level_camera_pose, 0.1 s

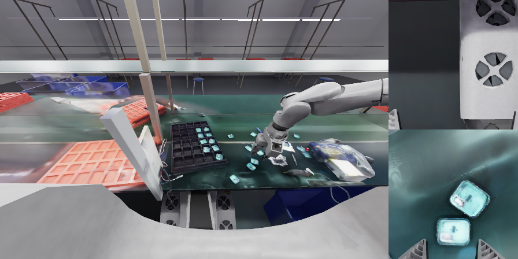R 361 505 384, 6 99 14, -93 0 37, 51. L -264 806 54, 0 93 37, 100 0 -1, 118. Base. Camera 564, 0 63 78, 100 0 0
R590626346506599514407500537051 L434702264500593537600500499118 B500500500

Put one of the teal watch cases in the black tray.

R589629346505599514407500536051
